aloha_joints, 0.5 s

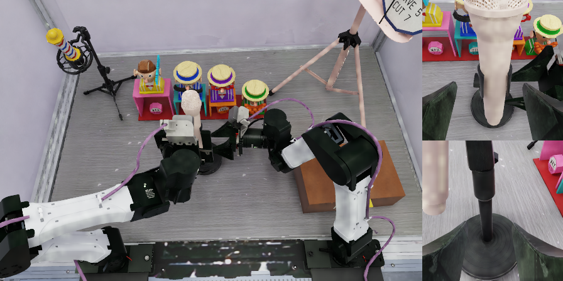R joints 31 115 42 67 -51 -3, 307 34 101, 13 99 -6, 99 -13 -2, 49. L joints -66 63 39 8 -59 -18, 256 86 234, 98 -10 -16, -9 -99 6, 73. Camera -167 13 957, 49 3 -87, -2 -100 -4
[-1.147, 1.096, 0.678, 0.143, -1.031, -0.308, 0.84, 0.545, 2.000, 0.735, 1.171, -0.895, -0.051, 0.57]

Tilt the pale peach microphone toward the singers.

[-1.160, 1.186, 1.092, -0.628, -0.985, -0.621, 0.86, 0.631, 2.095, 0.828, 1.167, -0.823, -0.039, 0.57]
